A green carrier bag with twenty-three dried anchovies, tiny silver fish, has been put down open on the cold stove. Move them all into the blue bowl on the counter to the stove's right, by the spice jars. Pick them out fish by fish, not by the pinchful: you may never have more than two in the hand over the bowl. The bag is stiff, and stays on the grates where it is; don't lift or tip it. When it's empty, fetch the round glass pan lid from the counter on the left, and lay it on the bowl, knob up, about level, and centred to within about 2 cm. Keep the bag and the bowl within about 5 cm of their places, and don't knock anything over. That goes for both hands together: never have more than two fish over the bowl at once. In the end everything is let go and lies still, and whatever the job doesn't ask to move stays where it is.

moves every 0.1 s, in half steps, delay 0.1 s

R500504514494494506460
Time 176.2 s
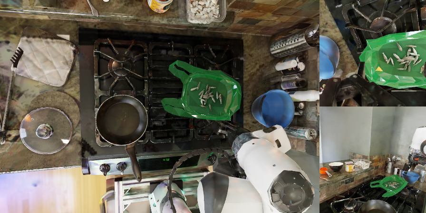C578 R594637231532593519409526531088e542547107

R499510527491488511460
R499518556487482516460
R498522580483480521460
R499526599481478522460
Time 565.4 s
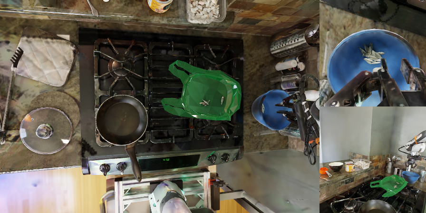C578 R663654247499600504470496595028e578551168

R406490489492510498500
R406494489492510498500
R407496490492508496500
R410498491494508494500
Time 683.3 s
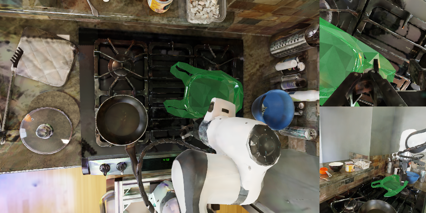C578 R556649231501600499411500454055e543543119

R396492500501504502518
R396492500502506503510
R396492500502506503500
R395492498
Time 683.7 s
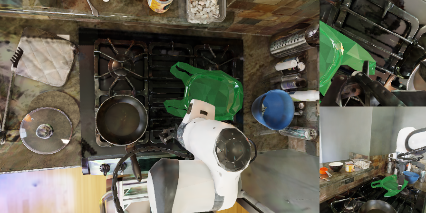C578 R542649230501600500411501454078e542543117

R393490499
R392490500
R391488503
R389486507
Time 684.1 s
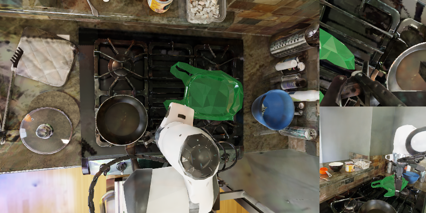C578 R528650228502600500411501455078e542544116

R387484511
R385486512
R381490512499502506500
R379492514497502507500
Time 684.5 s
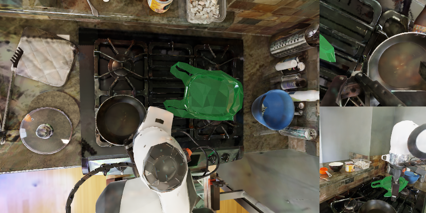C578 R514649226503600501411503455078e541544116

R377492515497502507500
R375494514497504507500
R375494514497504507500
R374494512497504507500
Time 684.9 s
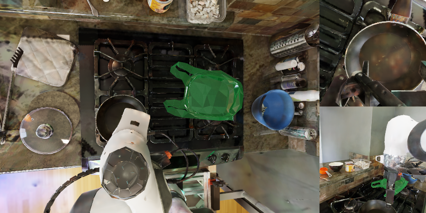C578 R500649225503600501411503455078e541543119

R372494514498504508500
R375494514498502508500
R373494515499502506500
R374494517499502506500
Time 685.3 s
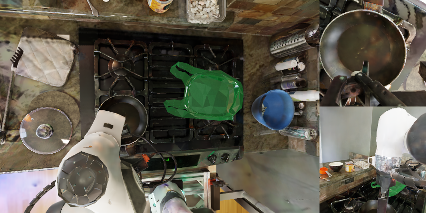C578 R485649224502600500411502455078e540542125

R374494517
R374498517
R374500517
R374502517
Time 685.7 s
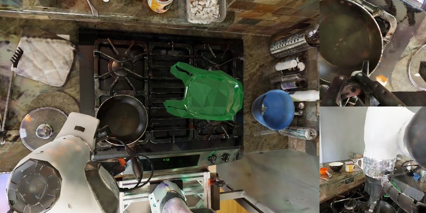C578 R471649222502600501411502455078e538542133

R374506517499502506500
R371510516497504507500
R371514516497504507500
R370518515497504507500
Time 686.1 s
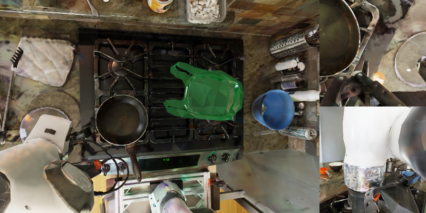C578 R457650222503600502411504455078e537542144

R369522516496504508500
R369524513496504508500
R397520516496504508500
R406522515494504506500
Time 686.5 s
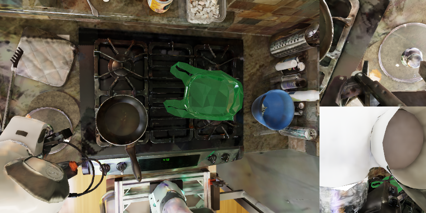C578 R443653221503600502411503454078e535545158

R417520517496504505500
R422520516498504504500
R428520515
R438518515
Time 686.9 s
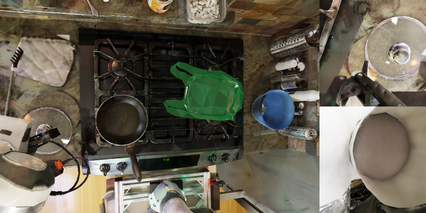C578 R434656220501600501411501454078e533548167

R446516517
R455512518
R461512517
R462510516
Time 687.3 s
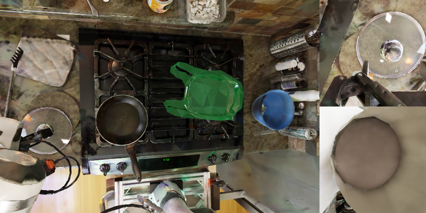C578 R428658220500600500411500454078e531551171

R464510514
R465512516
R470510516
R475508517
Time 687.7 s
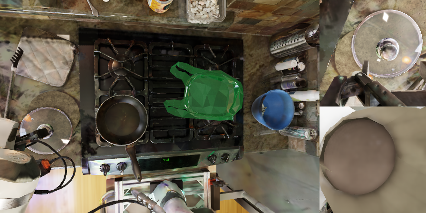C578 R425659220500600500411500454078e529553173

R481506518
R483506518
R485506517
R484506513
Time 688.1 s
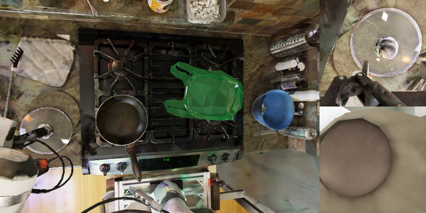C578 R424659221500600500411500455078e528554175

R488504508
R493502504
hold
hold
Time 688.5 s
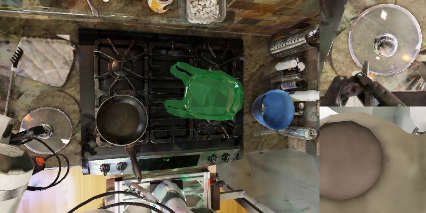C578 R422660222500600500410500456078e527555177

R502496499
R503496498
R503498498
R504498499
R504498499
R504498499
R504498499
R504498499
R504498499
R504498499
R504498499
R504500499
R503502498
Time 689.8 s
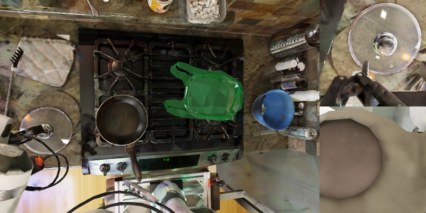C578 R422660222500600500410500456078e527555177

R503502498
hold
hold
hold
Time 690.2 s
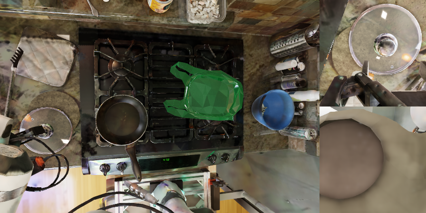C578 R422660222501600500410501456078e527555177

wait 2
R498516501
R500530500
R497558499
R493580500
R487570499
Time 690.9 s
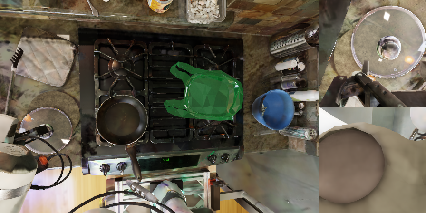C578 R424663222502600500410502456078e527556177

R481574496
R479570497
R477566498
R477554498
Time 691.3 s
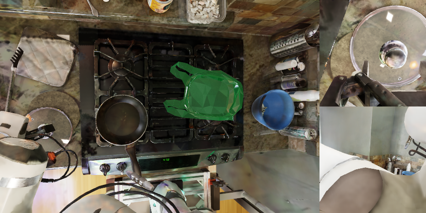C578 R425673222502600500410502456078e525558180

R477548498
R477542498
R478540500
R478538500
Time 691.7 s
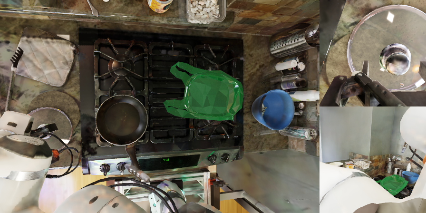C578 R425678222502600500410502456078e524560182

R478536500
R477534498
R479534497
R479532497
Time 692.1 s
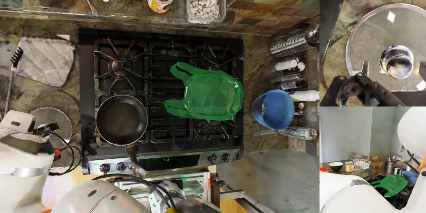C578 R425681222502600500410502456078e523561183

R479526497
R480520499
R480516499
R480514499
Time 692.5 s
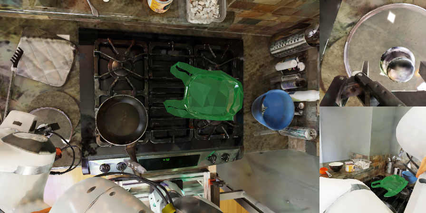C578 R425683222502600500410502456078e523562184

R482514498
R486510500
R489504502
R493500504
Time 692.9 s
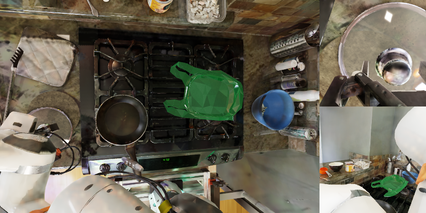C578 R423685221501600500410501456078e522563184

R496496505
R498496504
hold
hold
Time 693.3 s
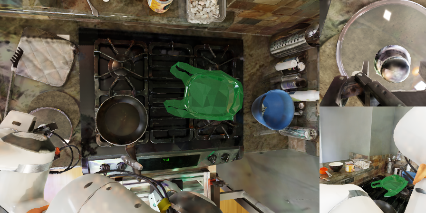C578 R422685222500600500410500456078e522564185

hold
hold
hold
hold
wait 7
